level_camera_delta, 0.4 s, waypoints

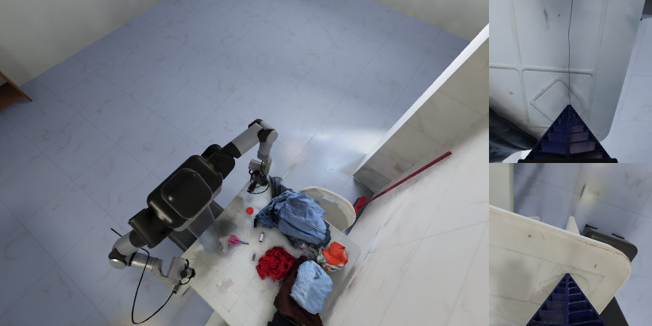R -333 1572 87, 0 100 0, -94 0 35, 0. L 99 1570 637, 0 100 0, -81 -1 59, 0. Camera 1597, 0 89 45, 100 0 0

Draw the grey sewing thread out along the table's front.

R500500500 L500500501500500500499
